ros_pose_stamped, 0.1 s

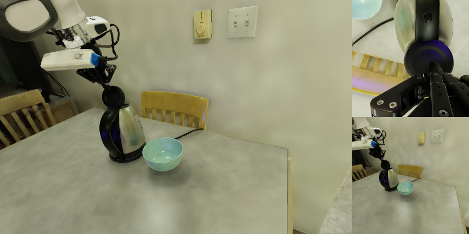R 659 21 299, 39 15 -91, -35 94 1, 0. Camera 279 -473 460, 76 46 -45, 48 -87 -8
pose: {position: {x: 0.6591, y: 0.0207, z: 0.2992}, orientation: {x: -0.172, y: 0.961, z: 0.041, w: 0.211}}
gripper: {position: 0.0000}

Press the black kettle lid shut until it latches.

pose: {position: {x: 0.7049, y: 0.0376, z: 0.2714}, orientation: {x: -0.166, y: 0.970, z: 0.030, w: 0.173}}
